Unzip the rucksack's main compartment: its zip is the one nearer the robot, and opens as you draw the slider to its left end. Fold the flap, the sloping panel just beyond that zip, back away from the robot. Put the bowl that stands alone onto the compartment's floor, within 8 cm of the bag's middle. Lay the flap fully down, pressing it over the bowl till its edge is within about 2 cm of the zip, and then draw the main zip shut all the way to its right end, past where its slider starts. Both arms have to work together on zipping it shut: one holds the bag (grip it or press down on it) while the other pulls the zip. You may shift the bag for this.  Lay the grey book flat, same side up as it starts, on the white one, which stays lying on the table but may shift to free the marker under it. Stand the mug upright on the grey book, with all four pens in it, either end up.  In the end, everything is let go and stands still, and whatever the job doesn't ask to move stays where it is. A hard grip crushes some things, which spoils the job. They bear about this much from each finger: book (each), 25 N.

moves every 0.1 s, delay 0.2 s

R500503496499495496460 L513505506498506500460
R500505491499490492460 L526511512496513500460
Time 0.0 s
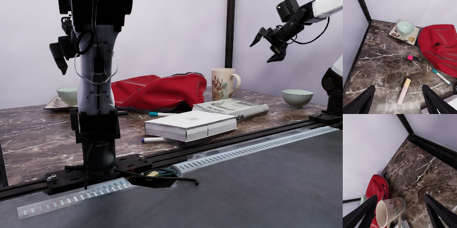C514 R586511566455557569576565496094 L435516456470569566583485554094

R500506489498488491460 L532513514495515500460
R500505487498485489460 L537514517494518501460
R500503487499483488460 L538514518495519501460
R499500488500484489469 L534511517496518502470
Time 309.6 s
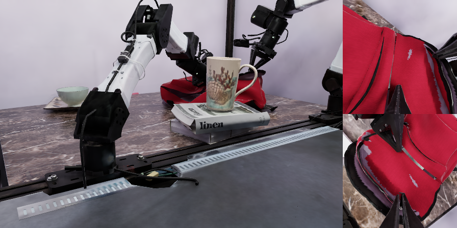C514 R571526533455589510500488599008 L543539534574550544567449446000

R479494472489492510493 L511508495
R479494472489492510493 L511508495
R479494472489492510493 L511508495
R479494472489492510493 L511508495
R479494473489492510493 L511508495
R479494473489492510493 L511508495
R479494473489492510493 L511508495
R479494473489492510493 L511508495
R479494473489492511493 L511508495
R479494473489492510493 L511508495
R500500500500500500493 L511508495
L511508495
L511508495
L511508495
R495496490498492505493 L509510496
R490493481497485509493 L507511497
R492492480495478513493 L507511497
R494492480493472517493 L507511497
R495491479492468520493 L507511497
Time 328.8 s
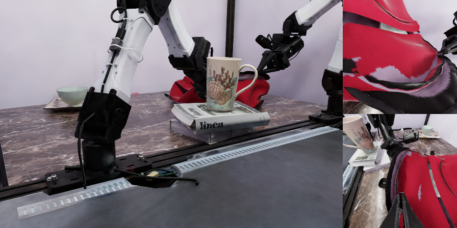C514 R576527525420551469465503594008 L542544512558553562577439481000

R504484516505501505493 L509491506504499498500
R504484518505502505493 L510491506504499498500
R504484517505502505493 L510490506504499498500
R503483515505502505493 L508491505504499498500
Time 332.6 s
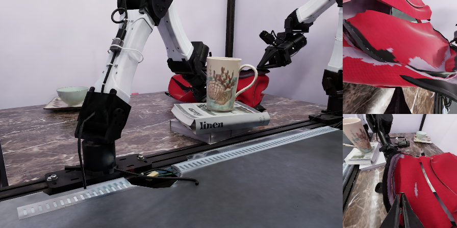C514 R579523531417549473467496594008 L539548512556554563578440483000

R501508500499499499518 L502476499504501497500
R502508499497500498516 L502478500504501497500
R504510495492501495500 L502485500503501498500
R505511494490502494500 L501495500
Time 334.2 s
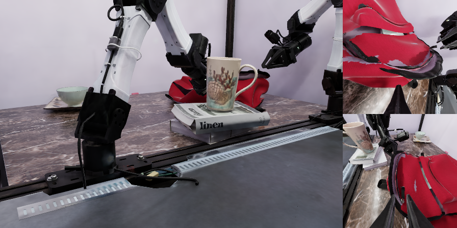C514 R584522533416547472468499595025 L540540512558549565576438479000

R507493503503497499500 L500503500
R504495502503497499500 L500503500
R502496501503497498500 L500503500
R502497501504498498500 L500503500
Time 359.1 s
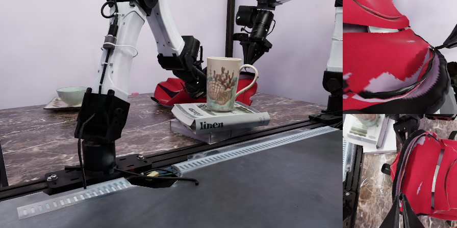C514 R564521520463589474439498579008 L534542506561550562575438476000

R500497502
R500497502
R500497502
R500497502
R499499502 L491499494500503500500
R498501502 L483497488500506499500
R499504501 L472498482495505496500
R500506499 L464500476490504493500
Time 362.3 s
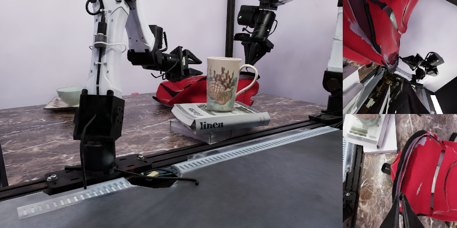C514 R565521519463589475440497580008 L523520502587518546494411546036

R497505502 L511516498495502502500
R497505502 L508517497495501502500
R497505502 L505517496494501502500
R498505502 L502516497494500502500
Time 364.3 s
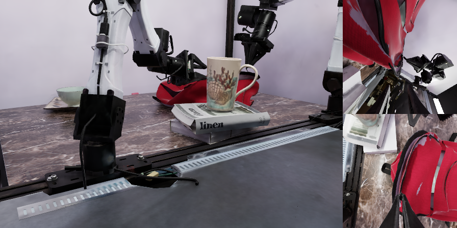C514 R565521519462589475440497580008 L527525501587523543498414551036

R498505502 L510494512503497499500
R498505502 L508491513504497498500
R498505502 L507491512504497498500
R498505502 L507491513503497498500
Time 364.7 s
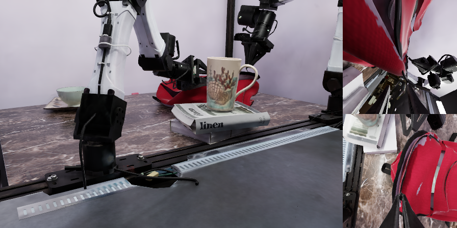C514 R565521519462589475440497580008 L532529501588525541500415552036

R498505502 L508491513503497498500
R498505502 L508489513503497497500
R498505502 L505489511503497497500
R498505502 L502490510503498498500
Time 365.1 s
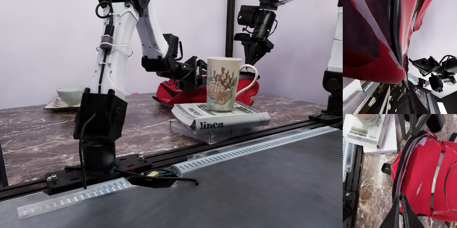C514 R565521519462589475440497580008 L534529502587525542500414552036

R498505502 L500489510503498498491
R498505502 L500488510503498498491
R498505502 L500489509503498498482
R498505502 L499491508502498498482
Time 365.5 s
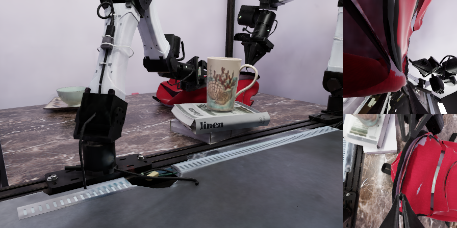C514 R565521519462589475440497580008 L535529503587524542499414551025

R498505502 L499492507502498498485
R498505502 L499496504500498499489
R498505502 L499498503500498499492
R498505502 L499499502
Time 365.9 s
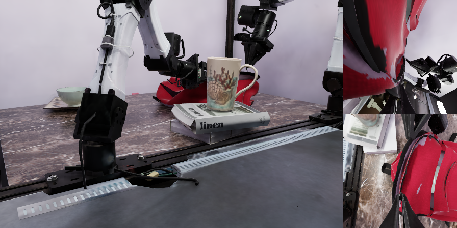C514 R565521519462589475440497580008 L535527504587522543497413550004

R498505502
R498505502
R498505502
R498505502
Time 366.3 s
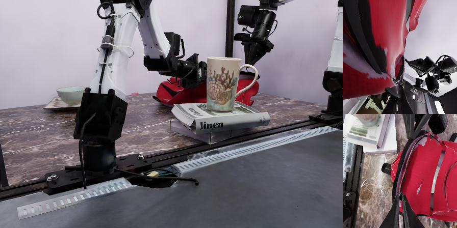C514 R565521519462589475440497580008 L535527504587522543496414551004

R498505502
R498505502
R498505502
R498505502
R498505502
R498505502
R498505502
R498505502
R498505502
R498505502
R498505502
R494504501499504499493
R491502500498510498493
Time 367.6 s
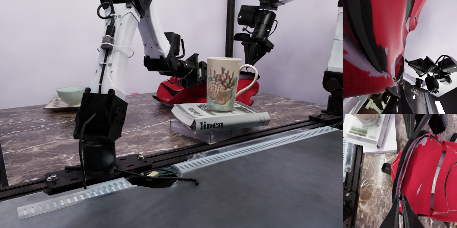C514 R565521519462589475440497580008 L535527505587522544497413550004

R488500498498511499493
R486499497498510499493
R484498495499508500493
R482497494500508501493
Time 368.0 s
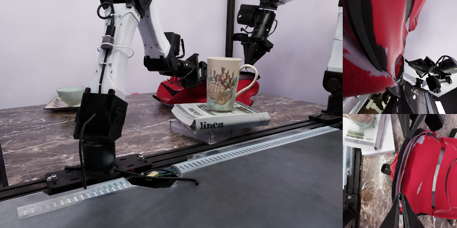C514 R564520518462590478448499585008 L535527505587522544497413549004

R480497493500507501493
R479497493501506501493
R479498494501506500493
R479499495502505500493
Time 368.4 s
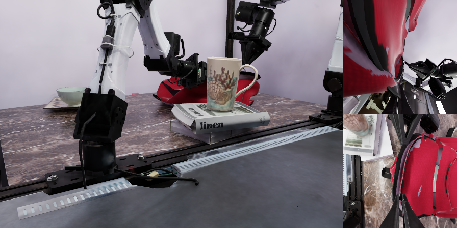C514 R561519516461590480453499588008 L535526505587521544497413549004

R479500495503504499493
R481501495503502499493 L499502499
R484502498503501499493 L499502499
R486502499 L499503499
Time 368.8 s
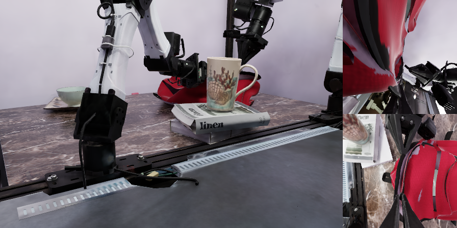C514 R556518512460590482457498590008 L535526505587521544497412548003

R488503499 L499503499
R488503499503499498493 L499503499
R488503498503499498493 L499503499
R488504498503498498493 L499503499
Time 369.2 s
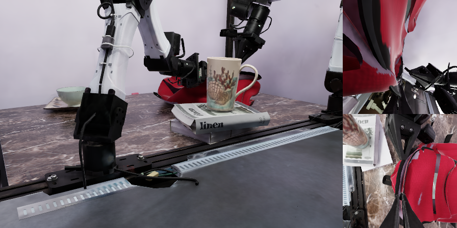C514 R554517511459590483458498591008 L535526505587521544497412548003

R489504498502499498493 L499503499
R491504499502499498493 L499503500
R493504500502499498493 L499503500
R495505501502499498493 L499503500
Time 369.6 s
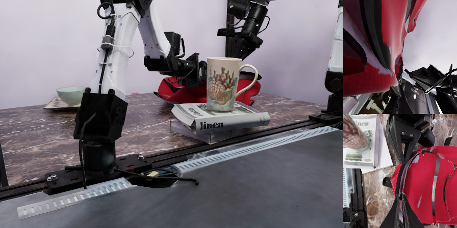C514 R552517510459590483458497590008 L535526505587521544497412548003

R496505502502499498493 L499503500
R496505502502499497493 L499503500
R496505502502498497493 L499503500
R496505502502498497493 L499502500
R497505502502498498493 L499502499
R498505502502499498493 L499502499
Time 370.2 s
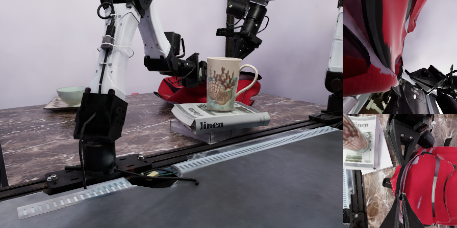C514 R551517509459590483458497591008 L535526505587521544497412548003

R498505502502499497493
R498505502502499497493
R498505502502499498493
R499505502502499498493
R499505502502499498493
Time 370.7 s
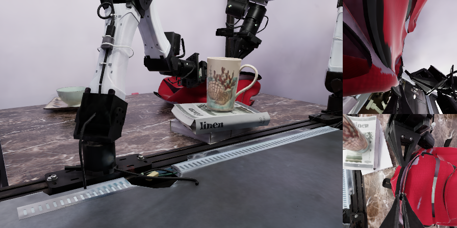C514 R550517509459590483457497590008 L535526505587521544496413549003

R499505502
R499505502
R499505502
R505504502501494498493 L501499506500494500498
R510504503501489497493 L501498514501487499498
R513504506501487497493 L504498515500484499498
R515504509501488497493 L506500516501482500498
R517504510500491497493 L509500515501483500498
R519504511500492496493 L512500512502484500498
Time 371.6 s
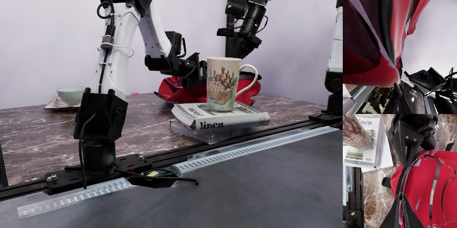C514 R551517510460589481449495586008 L535526506584522550493414550002

R519503512500493496493 L514500509502486500498
R518503514501494497493 L515500508503488500498
R516502516501496497493 L515499507503490500498
R514501516501498498493 L515498506504493499498
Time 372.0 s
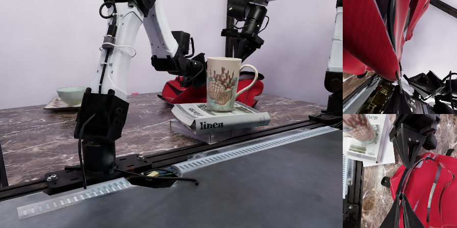C514 R555517511462590477443497582008 L539527508577524559488415551002

R512501517502499497493 L515498504504495499498
R510501516502500498493 L512498504504497499498
R509501516502501498493 L514498503504498499498
R509501518502501498493 L515498503504499498498
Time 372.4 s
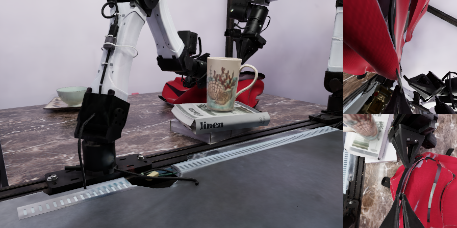C514 R557517512463589475440497580008 L541527508573525564485415550002

R509501519503502498493 L518498502504499498498
R509501520503502498493 L519498502504500498498
R508501519503502498493 L518498501504501498498
R506501518503502498493 L516498501503502498498
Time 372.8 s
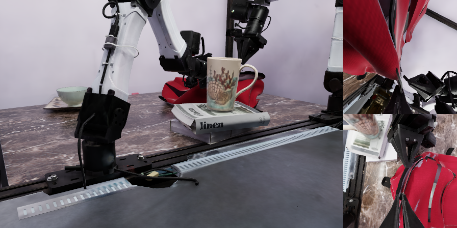C514 R558517513463589474440498580008 L542527508570525567484414549002

R505501517504502498493 L515498501503503498498
R505501516504502498493 L515497500504504498498
R504501516504502498493 L515498500503504498498
R504501516504502498493 L515498500503504498498
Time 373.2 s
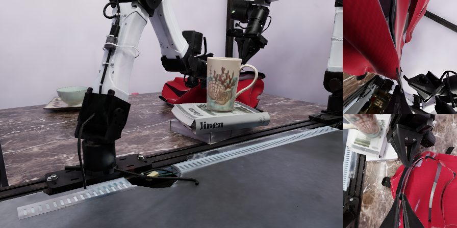C514 R558517514463589474439498579008 L542527508569525568483414549002

R504501515504502498493 L513498500503504498498
R502501511504502499493 L511498497503504498499
R501501508504501500493 L510498495502504499499
R499501506503500500493 L509498494502504499499
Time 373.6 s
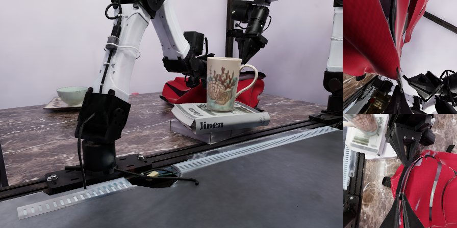C514 R559517516464590475441499580008 L543527510568523569482414547002

R499501506 L509498494501504499499
R499500505 L508498494501504499499
R498500505 L508498493501504500499
R498500505 L507498493500504500499
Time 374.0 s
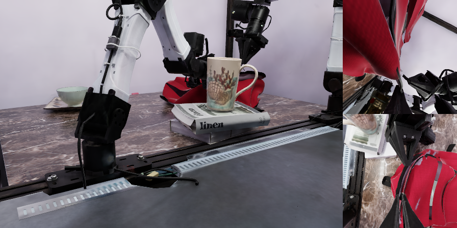C514 R560517516465590475440499580008 L544527511568522569482413546002

R498500505 L507498494500504500499
R497500505 L507498494500504500499
R497500505 L507498494500504500499
R497500505 L506498494500504500499
R497500505 L506498494500504500499
R497500504 L506498494500504499499
R497500504 L506498495500503499499
R497500505 L505498495500503499499
R497500505 L505499495500503499499
R497500505 L505498495500503499499
R497500505 L505498495500503499499
R497500505 L505499496500503499499
R496500505 L504499496
R496500505 L504498496
R496500505 L504499496
R496500505 L504499496
R496500505502501502493 L503499496
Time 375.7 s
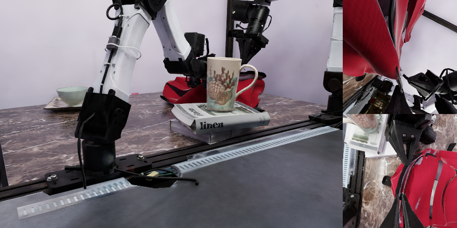C514 R561518516466591475440500580008 L544527510569522569482413546002

R496500505502501502493 L503499497
R496500505502501502493 L503499497
R496500505502501502493 L503499497
R495500505502501502493 L503499497
R495500505502501502493 L503499497
R495500505502501502493 L502499497
R495500505503501502493 L502499497
R495500505503501502493 L502499497
R495500505503501502493 L502499497
R491501506503507501493 L502499497
R487501506504514500493 L502499497
R485502504504516499493 L502499497
R483502502505515500493 L502499497
R481502499506511501493 L502499498
R479502495506508502493 L502499498
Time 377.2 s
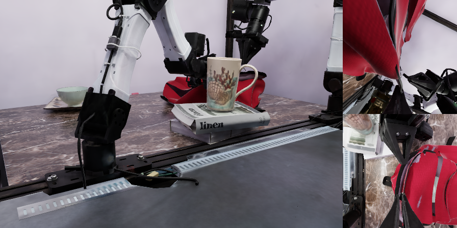C514 R560518517467592479450502587008 L545527510569522569482413546002

R475502493506504503493 L501499498
R473502491506501504493
R472502491505499505493
R471502493505499505493
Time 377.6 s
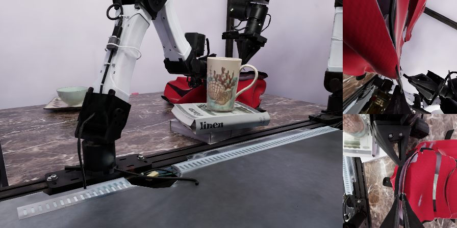C514 R559518515470594484456501590008 L545527509571522567483413546002

R475502496504499505493 L498499502
R479502499504499505493 L497499503
R483503501504500505493 L497499503500498500523
R484503501504500505493 L497500503500498500523
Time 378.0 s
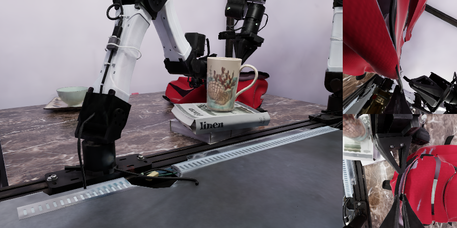C514 R555518512470594484455501589008 L546527508572522566483413547004

R484503501504500505493 L496499504500497501518
R484503502504499505493 L476499524502487502500
R485503502504499504493 L462498537502481502500
R485503502504499504493 L463497537503480502500
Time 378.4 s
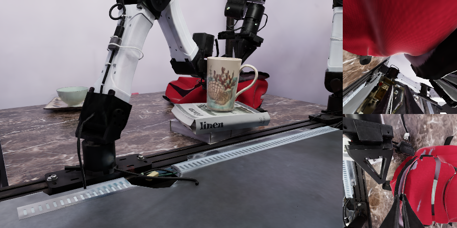C514 R555518512469594484455501589008 L555528500582522553490415551024

R485503502504499504493 L464493521504485502500
R485502502504499504493 L468489503505490502500
R485503502504499504493 L467491490506495505500
R485502502504499504493 L465486487509498508500
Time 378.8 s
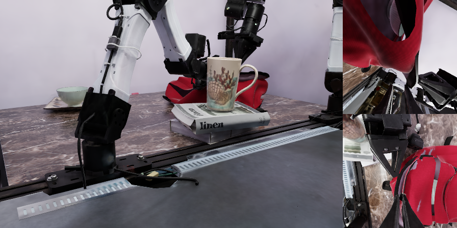C514 R555518512469594484455501589008 L547530503577525558488416553024

R486502502504499504493 L461484489514502513491
R486502502504499504493 L456490489515504518491
R486502502504499504493 L464496493513504517486
R486503502504499504493 L462497496514504519488
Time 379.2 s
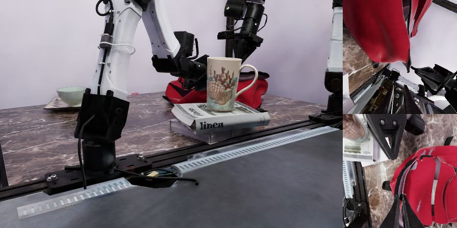C514 R555518512469594484455501589008 L536527498577527557496412547015

R486502502504499504493 L462497498515505521491
R486503502504499504493 L467499499512504519500
R486503502504499504493 L463494501514503519500
R486502502504499504493 L462493501515504520500
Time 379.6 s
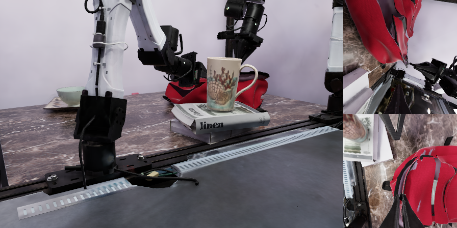C514 R555518512469594484455501589008 L524525497577532556512408537000

R486502502504499504493 L468495501513503517500
R486502502504499504493 L463491503514502518500
R486502502504499504493 L462489503515503519500
R486502502504499504493 L469491503513503517500
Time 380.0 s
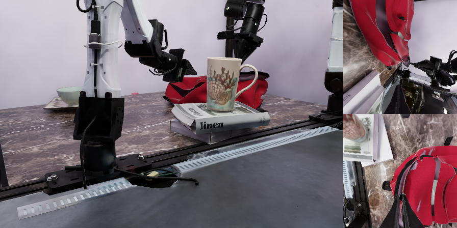C514 R555518512469594484455501589008 L514524497575536556525407526000

R486503502504499504493 L464486506515503518500
R486502502504499504493 L463483506517504519500
R486502502504499504493 L469484506515503516500
R486503502504499504493 L465481508516501516500
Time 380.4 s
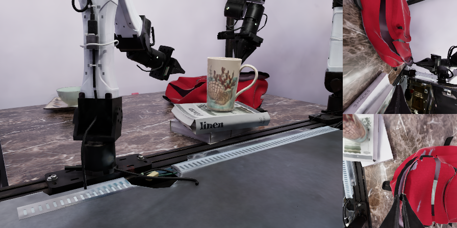C514 R555518512469594484455501589008 L504522496573540556538409515000

R486502502504499504493 L465479509516501516500
R486502502504499504493 L468481509514500515500
R486502502504499504493 L463478512514498515500
R486503502504499504493 L465477512513497514500
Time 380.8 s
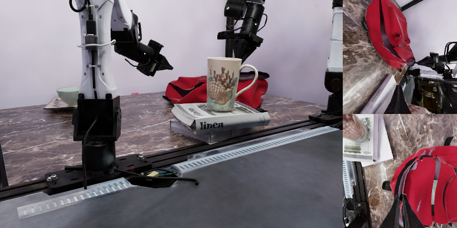C514 R555518512469594484455501589008 L494518498570541559548412504000

R486503502504499504493 L466478512512497513500
R486502502504499504493 L474482510510497511500
R486502502504499504493 L478484508509497510500
R486502502504499504493 L481486507508497509500
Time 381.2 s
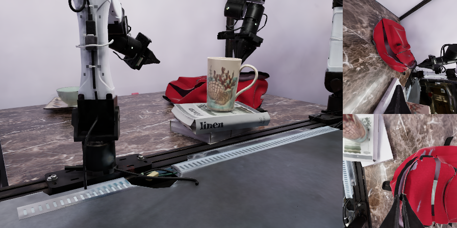C514 R555518512469594484455501589008 L484514500565541564555417496000

R486502502504499504493 L480484508508497509500
R486503502504499504493 L480483509508496508500
R486502502504499504493 L483484508507497508500
R486503502504499504493 L485486507506497507500
